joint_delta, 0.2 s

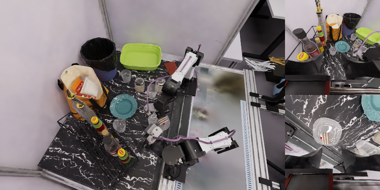R joints 69 106 89 -57 8 23, 140 47 119, 22 22 -95, 72 -70 1, 69. L joints 33 32 54 -31 58 8, 213 281 344, 91 -41 -9, -41 -91 1, 69. Camera 142 451 972, 15 -49 -86, -96 -28 0

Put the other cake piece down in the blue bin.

R517537526460484511501 L500500500500500500501
